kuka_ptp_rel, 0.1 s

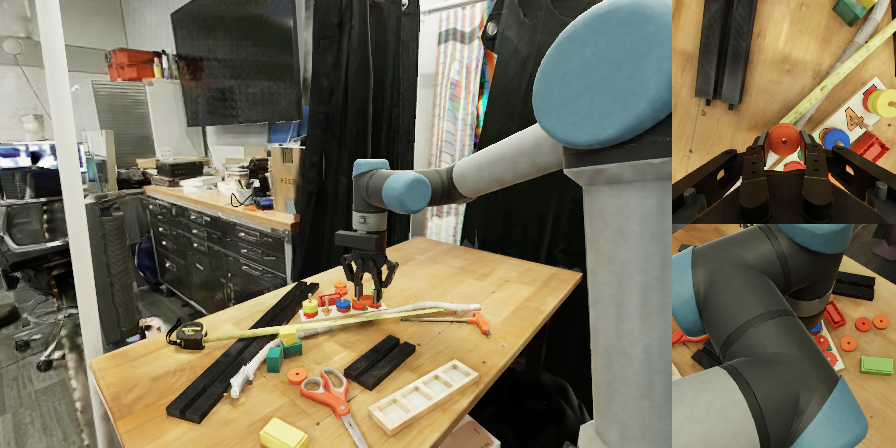R joints -200 -79 102 -111 -88 -127, 553 -47 79, -2 5 -100, 96 30 0, 33. Camera 80 514 437, 69 -68 -25, -70 -71 -2

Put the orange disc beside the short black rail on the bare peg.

PTP_REL {A1 0.82, A2 1.76, A3 -2.34, A4 0.32, A5 0.02, A6 4.44}
GRIP(0.0)
